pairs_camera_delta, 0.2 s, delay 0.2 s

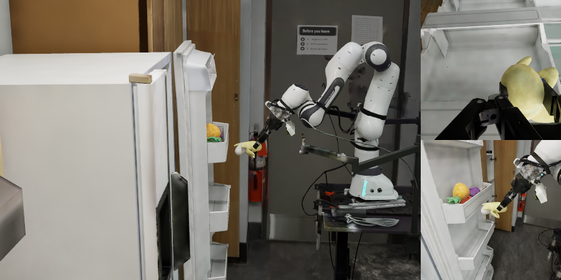R 212 23 2989, -58 77 27, -11 26 -96, 42. Camera 1142, 0 -97 -25

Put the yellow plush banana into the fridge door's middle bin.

position x=-11 y=+63 z=+16 rotation rx=-0.4 ry=-4.4 rz=-3.4 grip=-39
